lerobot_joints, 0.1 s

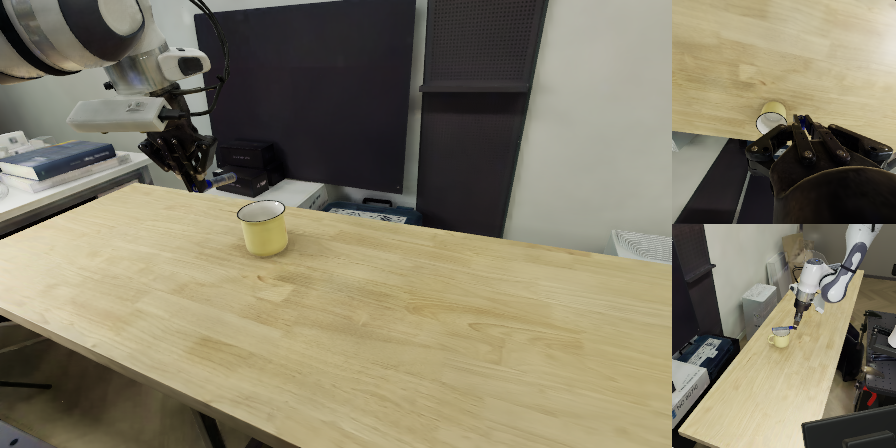R joints 9 14 1 -141 -9 167 13, 531 95 175, 21 1 -98, -10 100 -1, 17. Camera 87 -340 391, 81 33 -48, 34 -94 -7
{"j1.pos": 8.5, "j2.pos": 14.0, "j3.pos": 0.9, "j4.pos": -140.5, "j5.pos": -9.0, "j6.pos": 167.0, "j7.pos": 12.5, "grip.pos": 19}

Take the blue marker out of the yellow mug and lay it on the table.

{"j1.pos": 22.8, "j2.pos": 18.9, "j3.pos": -13.1, "j4.pos": -146.6, "j5.pos": -18.4, "j6.pos": 185.2, "j7.pos": 25.0, "grip.pos": 0}
